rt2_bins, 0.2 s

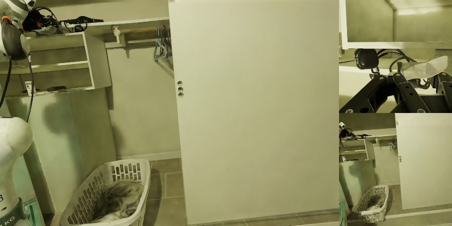R 692 -392 1219, 55 -81 -23, 83 56 0, 38. Camera -608 -104 859, 72 -66 -22, -69 -72 -9

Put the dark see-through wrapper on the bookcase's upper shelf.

0 114 135 129 128 129 130 254
